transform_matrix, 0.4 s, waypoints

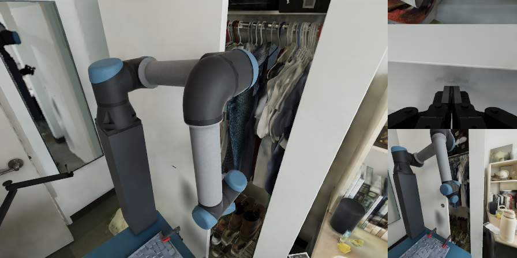R 301 -201 435, 44 85 28, 13 25 -96, 1. Camera -233 -721 996, 57 64 -52, 75 -67 0
matrix: 0.889 0.129 0.440 0.301 -0.459 0.254 0.852 -0.201 -0.001 -0.959 0.285 0.435; gripper: 0.001

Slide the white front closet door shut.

matrix: 0.864 0.133 0.486 0.308 -0.504 0.221 0.835 -0.242 0.003 -0.966 0.258 0.435; gripper: 0.000
